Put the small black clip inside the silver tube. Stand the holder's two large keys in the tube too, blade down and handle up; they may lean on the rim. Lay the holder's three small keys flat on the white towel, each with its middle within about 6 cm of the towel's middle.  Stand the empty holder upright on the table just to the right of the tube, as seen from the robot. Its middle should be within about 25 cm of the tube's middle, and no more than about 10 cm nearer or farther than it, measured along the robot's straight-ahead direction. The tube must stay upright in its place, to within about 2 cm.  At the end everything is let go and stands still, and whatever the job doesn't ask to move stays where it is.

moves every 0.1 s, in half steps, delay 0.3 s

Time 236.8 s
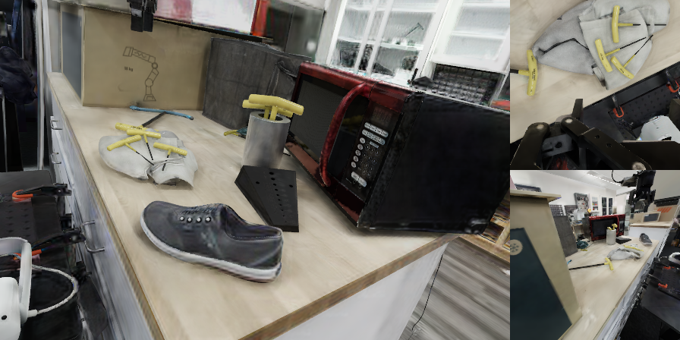C522 R440509421499600502513502401088e399455309

hold
hold
hold
hold
hold
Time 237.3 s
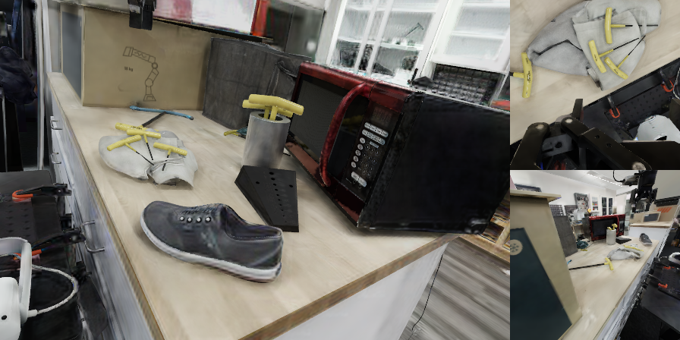C522 R440508419501600500511500401088e397455309

hold
hold
hold
hold
hold
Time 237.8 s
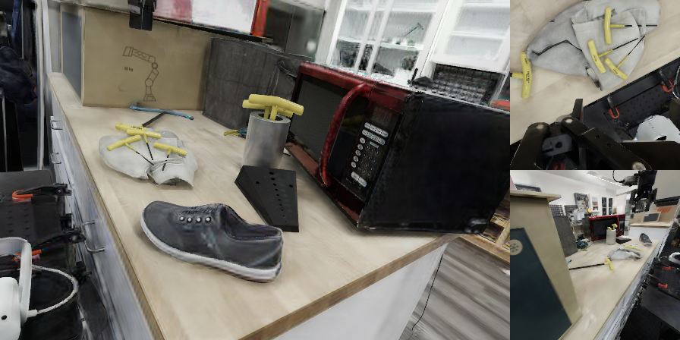C522 R440508419501600500511500401088e397455309

hold
hold
hold
hold
hold
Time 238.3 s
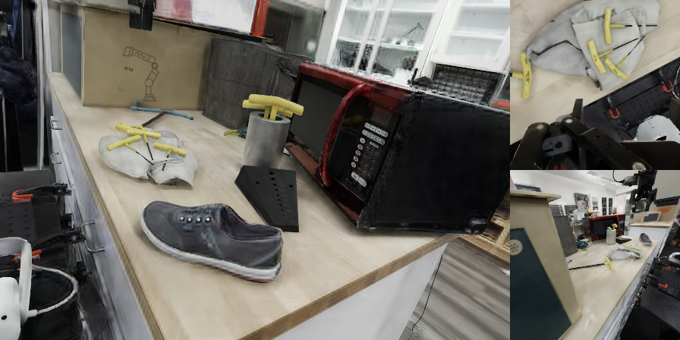C522 R440508419501600500511500401088e397455309

hold
hold
